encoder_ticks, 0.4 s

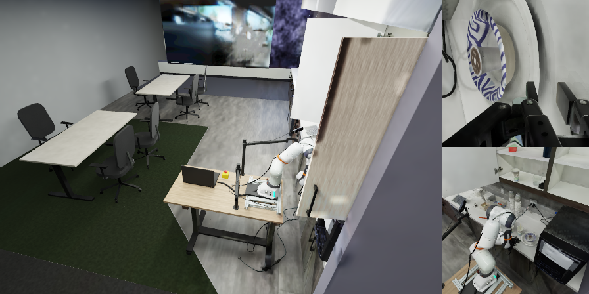R joints -8 30 23 -149 -137 116 78, 486 30 43, 78 -37 -51, -46 21 -86, 24. Camera -116 -1711 1646, -20 82 -54, 97 24 0
1961,2385,2304,351,487,3366,2930,24

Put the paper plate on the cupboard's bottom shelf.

1960,2391,2308,360,496,3368,2925,24
